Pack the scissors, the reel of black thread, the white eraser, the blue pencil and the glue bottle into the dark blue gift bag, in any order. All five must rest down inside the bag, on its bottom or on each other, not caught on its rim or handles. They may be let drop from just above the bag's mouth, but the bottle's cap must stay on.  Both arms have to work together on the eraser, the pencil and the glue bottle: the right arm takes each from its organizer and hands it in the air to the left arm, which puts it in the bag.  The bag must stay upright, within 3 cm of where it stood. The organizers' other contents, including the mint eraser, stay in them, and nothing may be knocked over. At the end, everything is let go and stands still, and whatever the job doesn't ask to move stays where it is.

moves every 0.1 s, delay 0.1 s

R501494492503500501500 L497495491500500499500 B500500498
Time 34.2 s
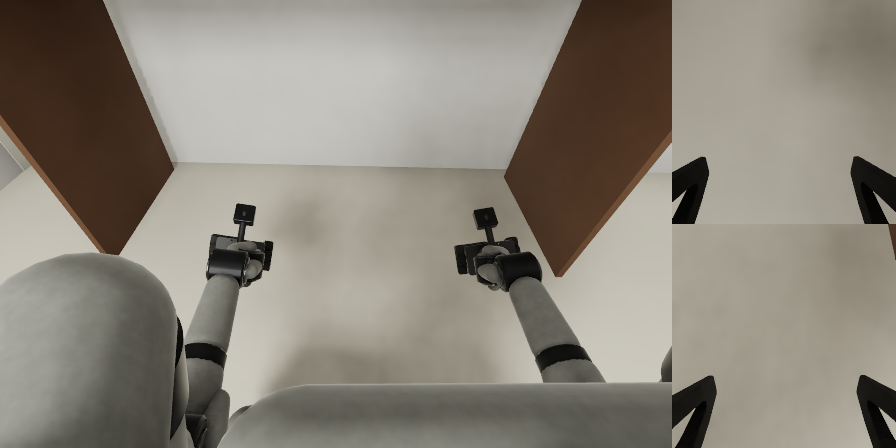C546 R592665383514566573597477502089e580610264 L447662382485566574598521502089e459610264

R504487485506500503500 L498489483499500497500
R505482470509500506500 L492482467498500494500
R507479459511499507500 L491478456497501492500
R506475452513498508500 L488475448497501492500
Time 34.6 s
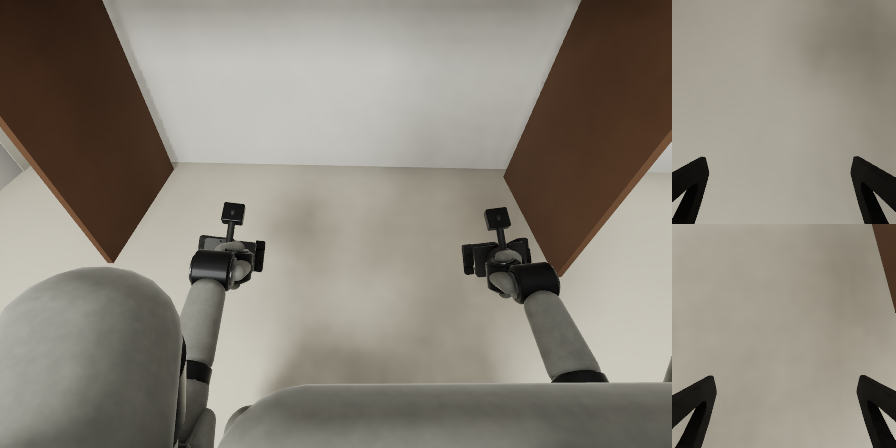C546 R593655375509557582599484500089e581612251 L443653372488567573599515503089e456612254

R505474448514498509500 L490475445497501492500
R505475451513499508500 L492477447497501492500
R503478455512499508500 L494479451496502492500
R502482467509499506500 L498485464497502493500
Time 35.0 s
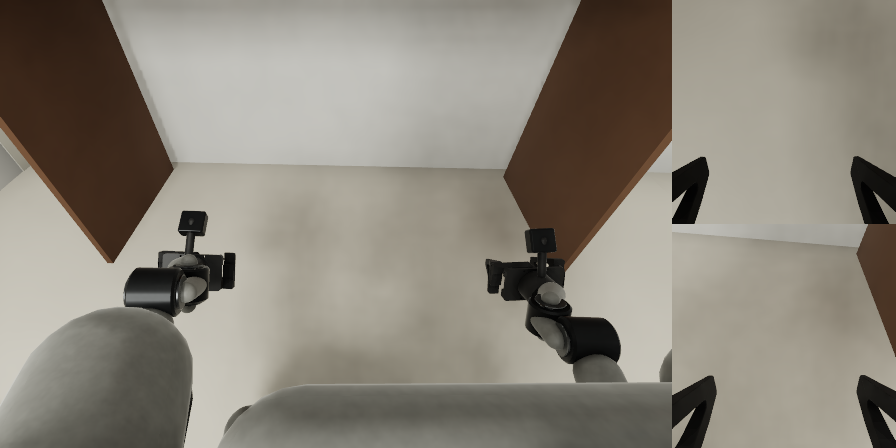C546 R595644358501542591600494501089e581614231 L437643353493570571600506503089e453612239

R503487476506500504500 L500489475499501495500
R501493488504500503500 L505496487499502496500
R501496496 L504500495
R501499499 L506501500
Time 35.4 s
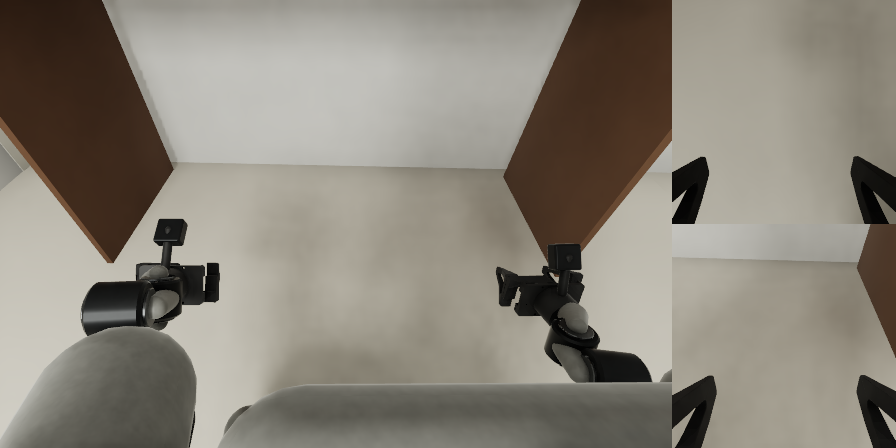C546 R595640351498535594600499502089e578613221 L435639344497572569600502502089e453612232

R502498499 L505500500
R502498499 L505500500
R502499499 L505500500
R501500499 L504500500
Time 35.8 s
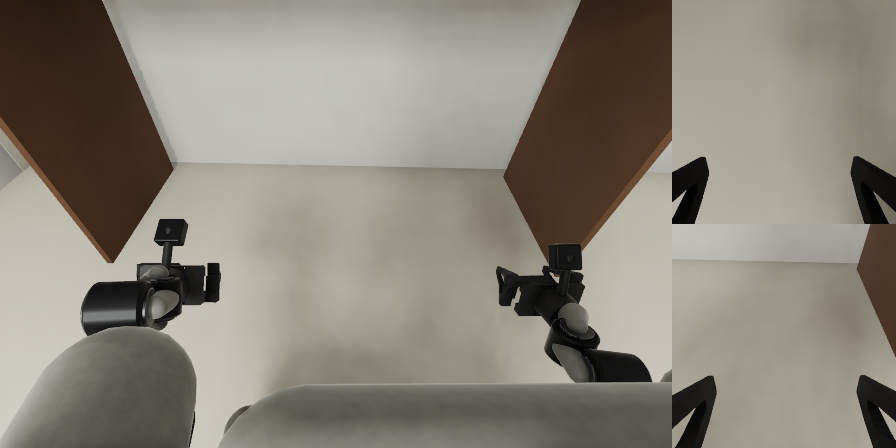C546 R595640351498535594600500502089e578613221 L436639344498572569600501502089e453612232

R501500499 L503500500
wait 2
R500492500e500493500 L501493500e501493500
R500486500e500486500 L501486500e501486500
R500480500e500480500 L500480500e501481500
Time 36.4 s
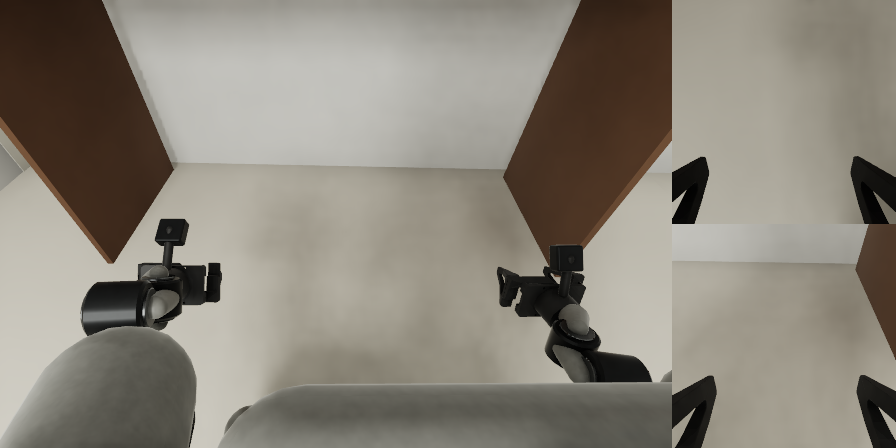C546 R595638350499534594600500502089e578611221 L436637344499572569600501501089e453610232

R500478500e500479500 L500478500e501479500
R500478500e500478500 L500478500e501479500
R500478500e500478500 L499478500e500478500
R500478500e500478500 L499478500e500478500
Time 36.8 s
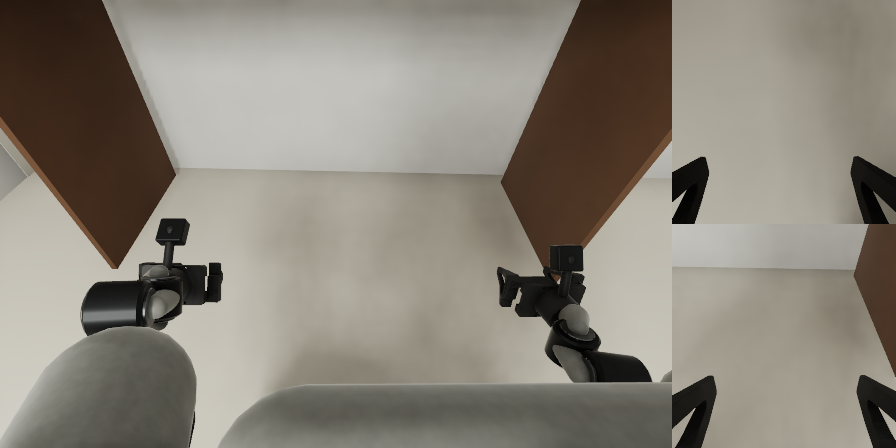C545 R593631352499534594600500501089e574604222 L434630346500572569600500500089e449603234

R500478500e500478500 L499479500e500478500
R500478500e500478500 L498479500e500479500
R500478500e500478500 L499479500e500479500
R500478500e500478500 L499478500e500478500
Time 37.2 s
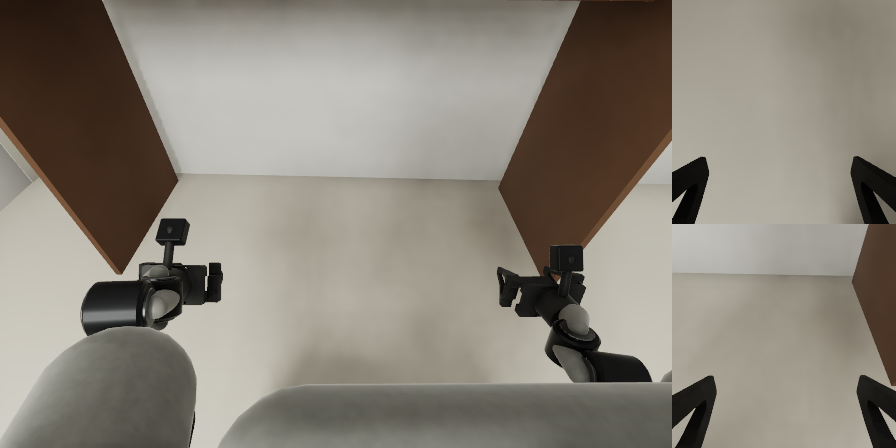C545 R593631349499534594600500501089e574604219 L434630344500572569600500500089e449604231

R500478500e500478500 L499478500e500478500
R500478500e500478500 L498478500e500478500
R500478500e500478500 L499479500e501479500
R500478500e500478500 L499479500e501479500
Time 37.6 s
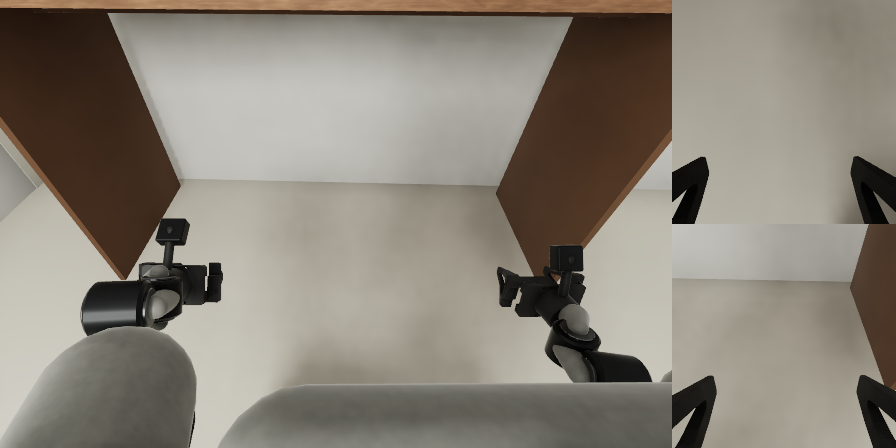C545 R591635349499534594600500501089e573608219 L432634343500572569600500500089e448607231

R500478500e500478500 L499478500e500478500
R500478500e500478500 L499478500e500478500
R500478500e500478500 L499478500e500478500
R500478500e500478500 L498479500e500478500
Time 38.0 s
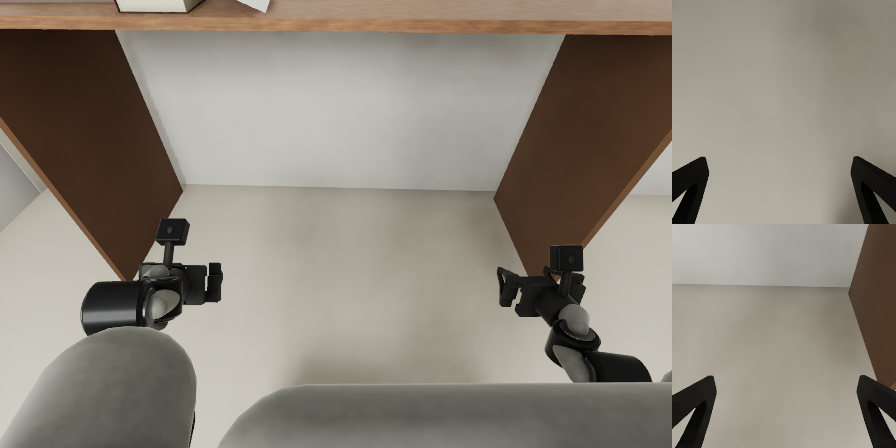C545 R593632344500534594600500500089e573606215 L434631341501572569600500499089e448605228

R500478500e500478500 L498479500e500478500
R500478500e500478500 L499479500e500479500
R500478500e500478500 L499479500e500479500
R500478500e500478500 L499479500e501479500
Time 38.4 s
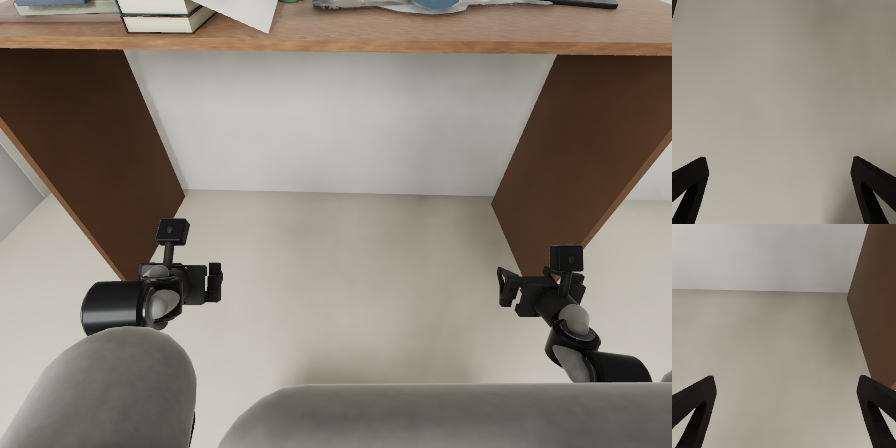C546 R593633347501534594600500499089e572606218 L434632345501572569600500498089e447605232

R500478500e500478500 L499478500e500478500
R500478500e500478500 L499478500e500478500
R500478500e500478500 L499478500e500478500
R500478500e500478500 L498478500e500478500
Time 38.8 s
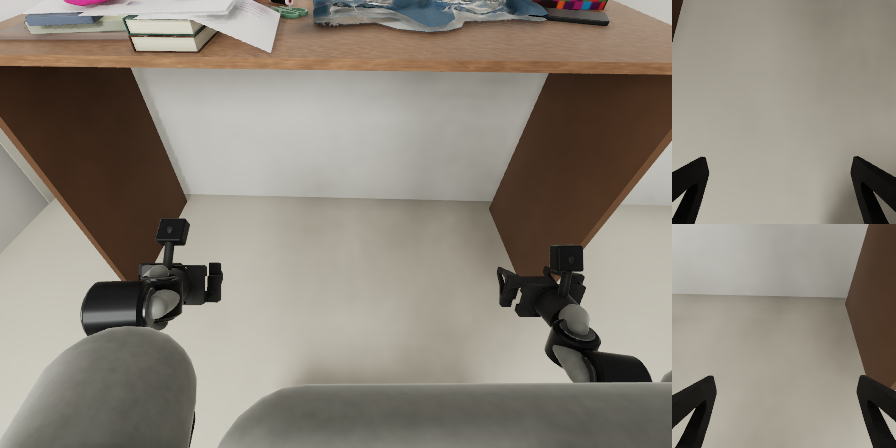C545 R590629351499534594600500501089e571602221 L431628345500572569600500500089e447602233

R500478500e500478500 L498478500e500478500
R500478500e500478500 L499479500e501479500
R500478500e500478500 L499479500e501479500
R500478500e500478500 L499478500e500478500
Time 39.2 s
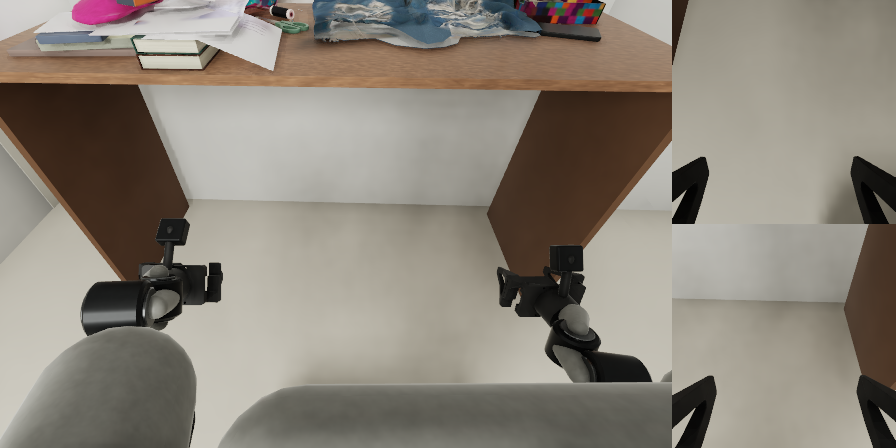C546 R591637348499534594600500501089e572610218 L432636342500572569600500500089e447609230

R500478500e500478500 L499478500e500478500
R500478500e500478500 L499478500e500478500
R500478500e500478500 L498479500e500478500
R500478500e500478500 L498478500e500478500
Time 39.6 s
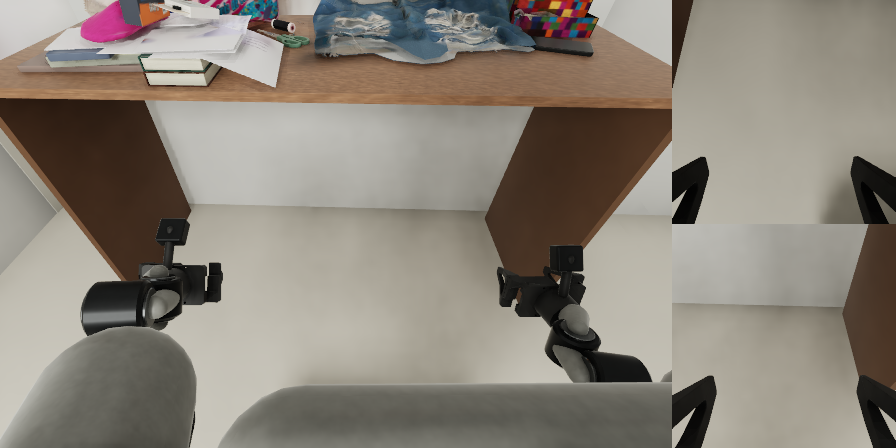C546 R592633352497534594600500503089e576606222 L433632344498572569600500502089e451605232

R500478500e500478500 L499478500e500479500
R500478500e500478500 L499479500e500479500
R500478500e500478500 L499479500e500478500
R500478500e500478500 L499478500e500478500
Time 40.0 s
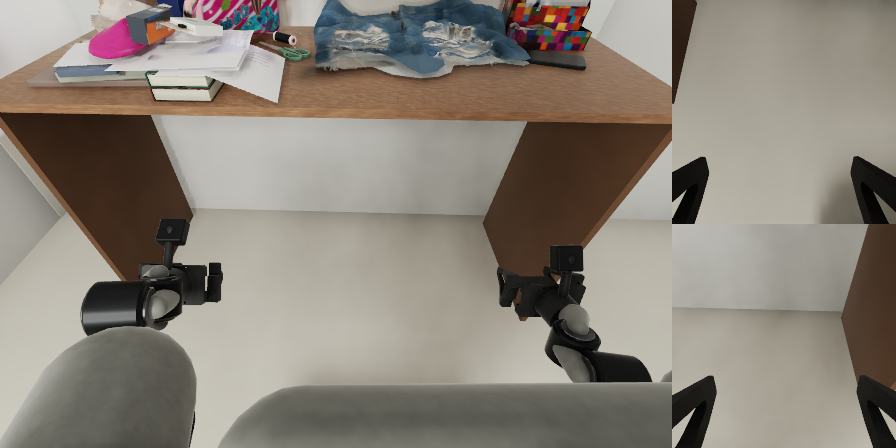C545 R590631353499534594600500502089e572604223 L431630346499572569600500501089e447603234

R500478500e500478500 L498478500e501478500
R500478500e500478500 L498479500e501479500
R500478500e500478500 L499479500e500478500
R500478500e500478500 L499478500e500478500
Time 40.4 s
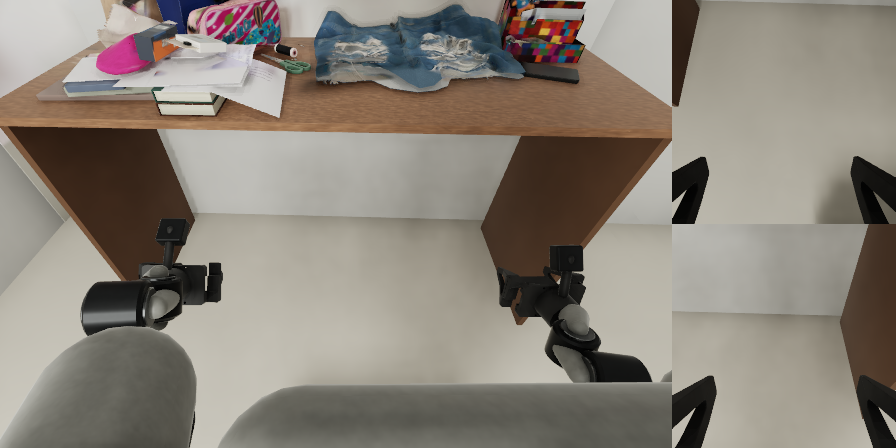C545 R597635351499534594600500501089e579608221 L438634345499572569600500500089e454607233

R500478500e500478500 L499478500e500478500
R500478500e500478500 L499479500e500478500
R500478500e500478500 L498479500e500479500
R500478500e500478500 L498479500e501479500
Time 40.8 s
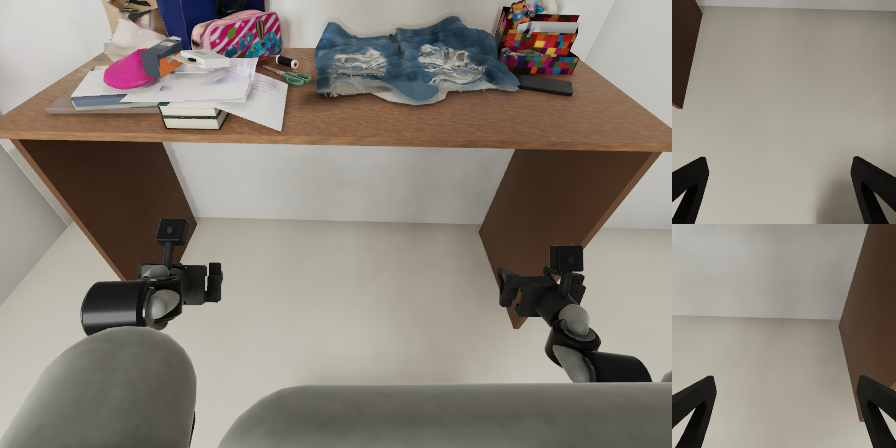C546 R594634353499534594600500502089e576607223 L435633346499572569600500501089e451607234

R500478500e500478500 L498479500e500478500
R500478500e500478500 L499478500e500478500
R500478500e500478500 L499479500e500478500
R500478500e500478500 L498479500e500478500
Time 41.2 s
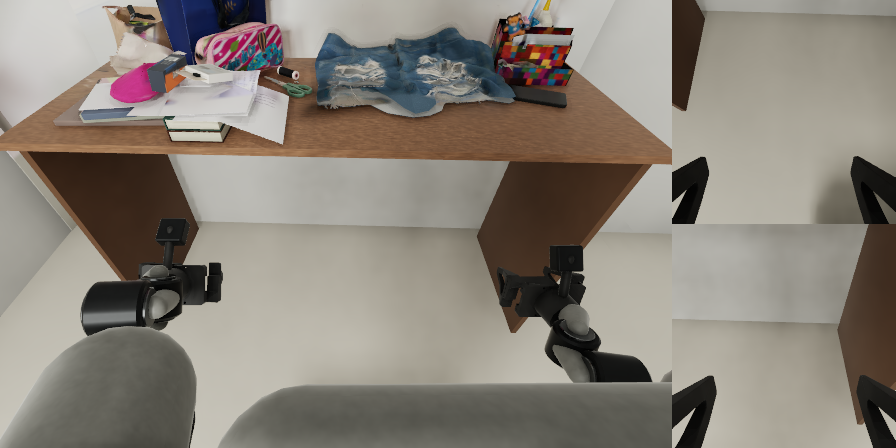C545 R597631351499534594600500502089e579604222 L438630345499572569600500501089e454603233

R500478500e500478500 L499479500e500479500
R500478500e500478500 L499479500e501479500
R500478500e500478500 L498478500e501478500
R500478500e500478500 L499478500e500478500
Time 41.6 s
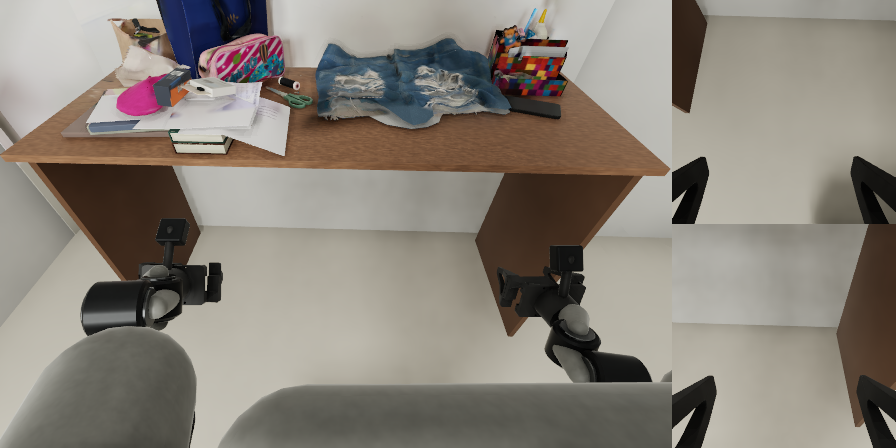C545 R592633351499534594600500501089e573606221 L433632345500572569600500500089e449605233

R500478500e500478500 L499479500e500478500
R500478500e500478500 L499479500e500479500
R500484500e500484500 L499485500e500485500
R500491500e500491500 L499492500e500491500
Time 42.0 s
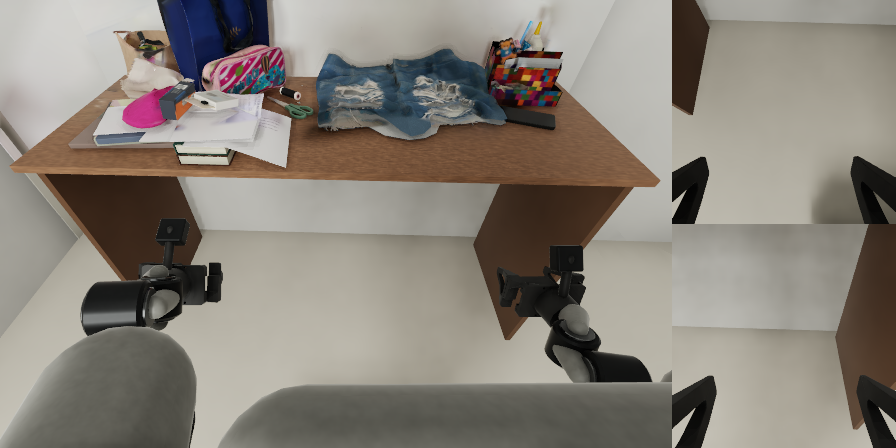C546 R593635343500534594600500500089e573609213 L434634339500572569600500499089e448608227

R500497500e500496500 L498497500e500496500
Re500497500 L498498500e501498500
Re500498500 Le501498500
Re500498500 L499499500e501498500
L499498501
L499498501
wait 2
R500492500e500492500 L499492500e501492500
R500485500e500485500 L499485500e501485500
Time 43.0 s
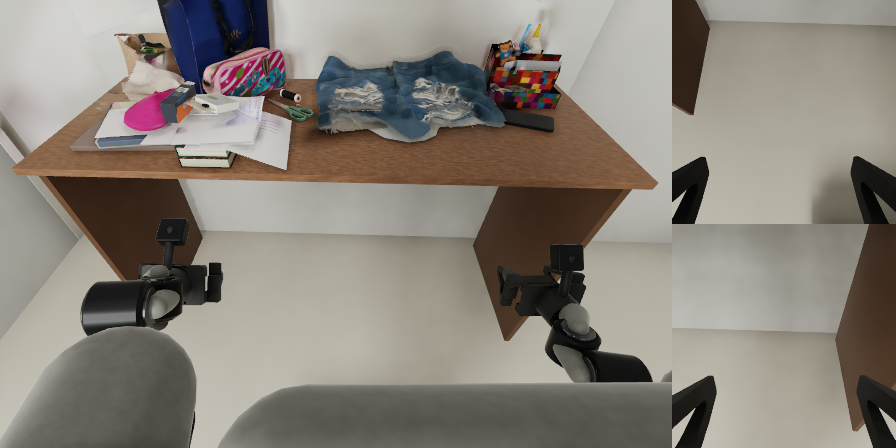C545 R591630353498534594600500502089e574603223 L432630346498572569600501502089e450602234

R500480500e500480500 L501480500e501480500
R501479500e500479500 L501479500e501479500
R500478500e500478500 L501479500e500479500
R501478500e500478500 L501478500e500478500
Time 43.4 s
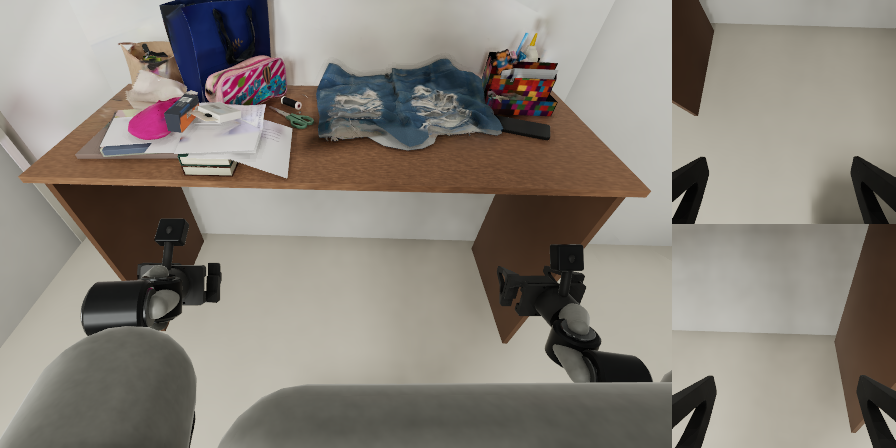C546 R595633345499534594600500501089e576607215 L435633339499572569600501501089e451606227

R500478500e500478500 L502478500e500478500
R500478500e500478500 L501478500e500478500
R500478500e500478500 L501478501e500478500
R500478500e500478500 L501477501e500478501
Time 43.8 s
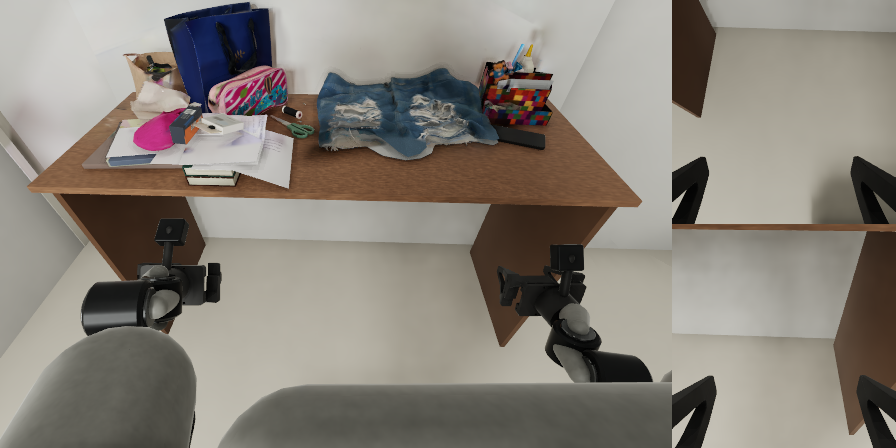C545 R593627351499534594600500501089e574601221 L433627345498572569600501501089e450600233

R500478500e500478500 L501478501e500478500
R500478500e500478500 L501478500e500478500
R500479500e500478500 L502478500e500478500
R500478500e500478500 L501478501e500478500
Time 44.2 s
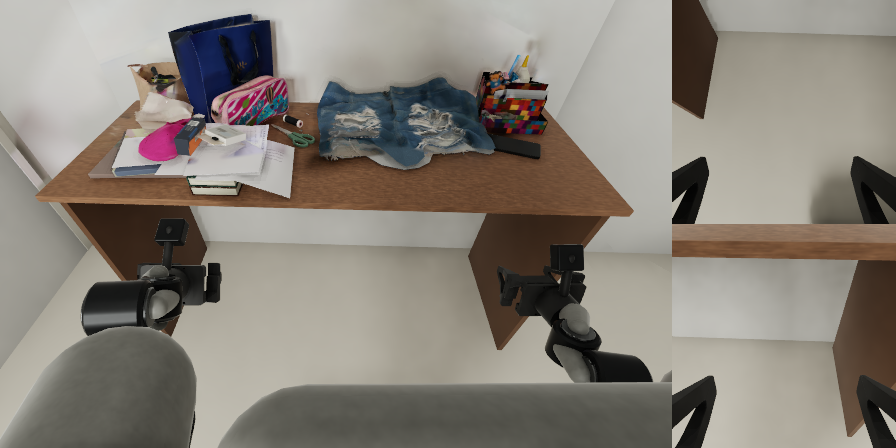C546 R592631351499534594600500501089e573604221 L433630346499572569600501500089e448604233

R500478500e500478500 L501477501e500478501
R500479500e500478500 L501478501e500479500
R500479500e500479500 L501478500e500479500
R500479500e500478500 L502478500e500479500
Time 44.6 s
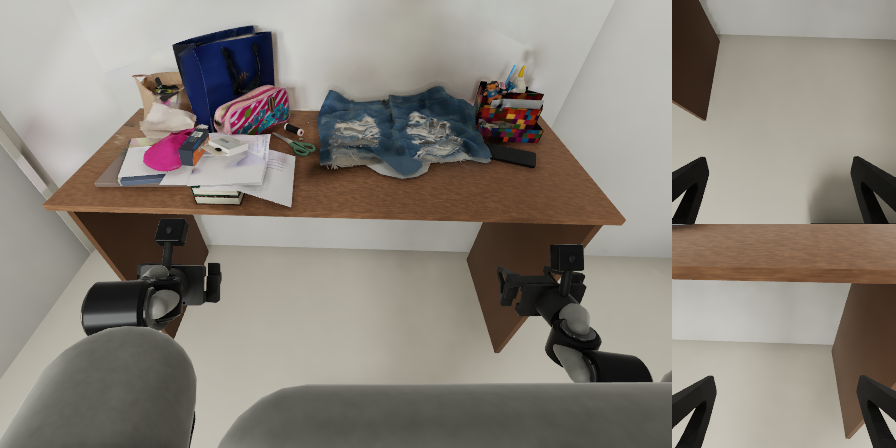C545 R593634349499534594600500501089e574608219 L433634343499572569600501501089e449607231

R500478500e500478500 L502478500e500478500
R500478500e500478500 L501478501e500478500
R500478500e500478500 L501478501e500478500
R500478500e500478500 L501478500e500478500
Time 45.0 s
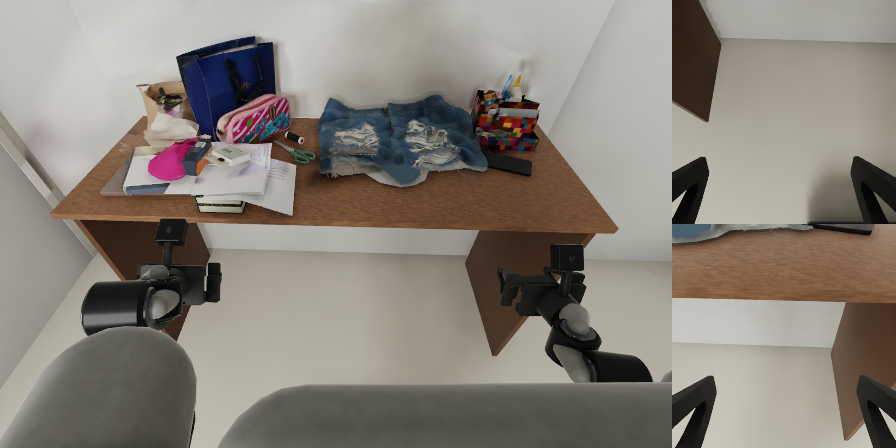C545 R593634350499534594600500501089e575608220 L434634345499572569600501501089e450607233

R500478500e500478500 L501479500e500478500
R500478500e500478500 L501478501e500478500
R500478500e500478500 L501478501e500478501
R500478500e500478500 L501478500e500478500
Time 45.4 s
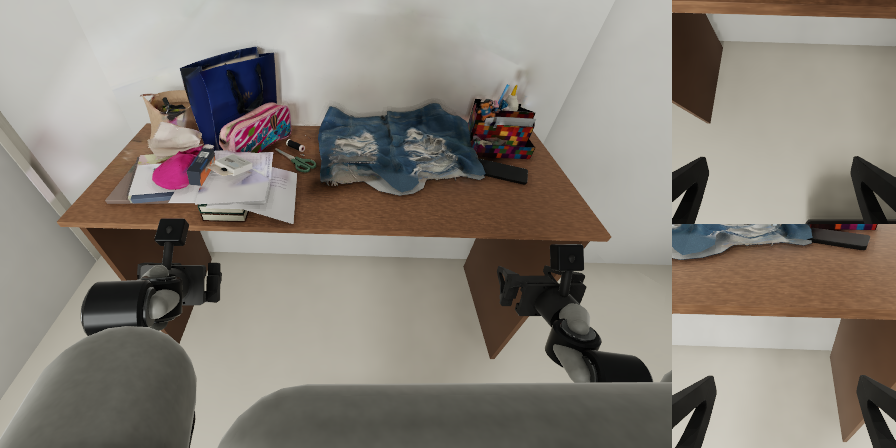C546 R593630349499534594600500501089e574603219 L434629344499572569600501501089e450603232

R500478500e500478500 L501479500e500479500
R500479500e500478500 L501478500e500478500
R500478500e500478500 L501478501e500478500
R500478500e500478500 L501478501e500478501
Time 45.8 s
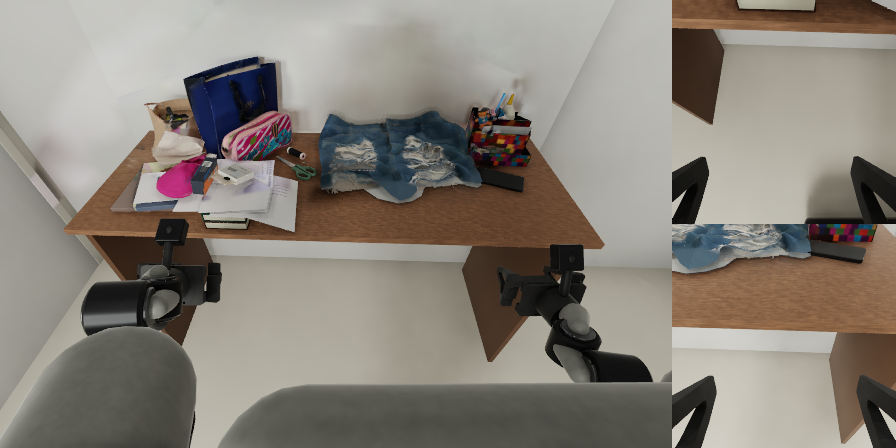C545 R589632348501534594600500499089e568606219 L430632346500572569600501498089e444605234

R500478500e500478500 L501478501e500479500
R500479500e500478500 L501478500e500479500
R500478500e500478500 L501478500e500478500
R500478500e500478500 L501478501e500478500
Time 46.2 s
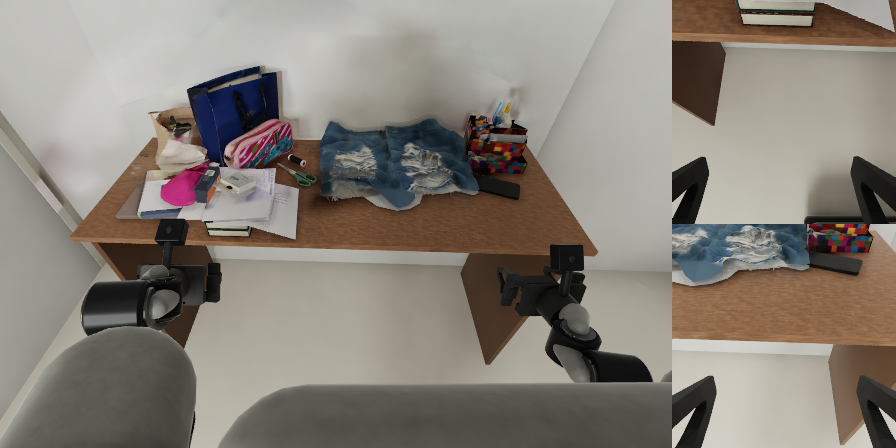C545 R593632357499534594600500501089e575605227 L434631352499572569600501501089e450605240

R500478500e500478500 L501478501e500478501
R500478500e500478500 L501478500e500478500
R500478500e500478500 L501479500e500478500
R500479500e500478500 L501478501e500478500
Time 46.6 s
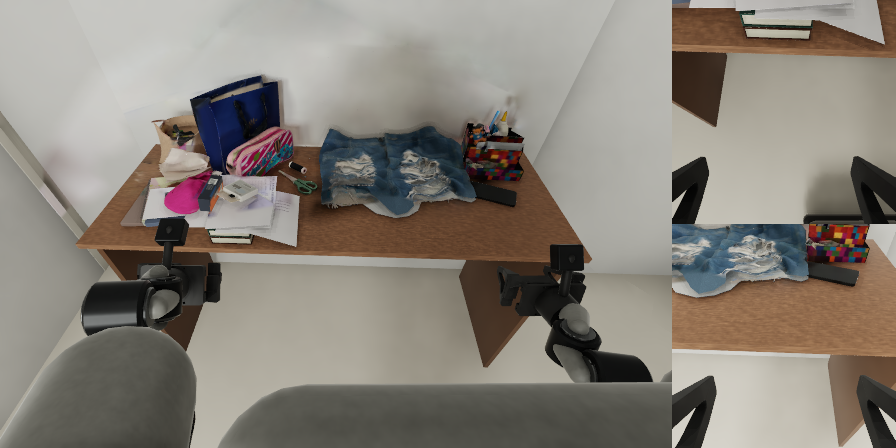C545 R591633349500534594600500500089e571607219 L432632345499572569600501500089e447606233

R500486500e500486500 L501485501e500485501
R500493500e500493500 L501492500e500493500
R500498500e500498500 L501497500e500498500
Re500499500 L501499501e500499501
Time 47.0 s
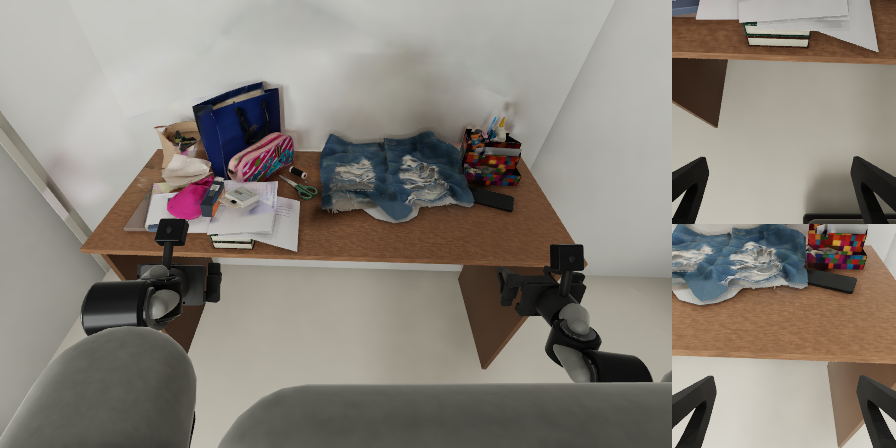C546 R599633350500534594600500500089e580607220 L440633345499572569600501500089e455606233

Re500499500 L501499501e500499501
hold
hold
hold
hold
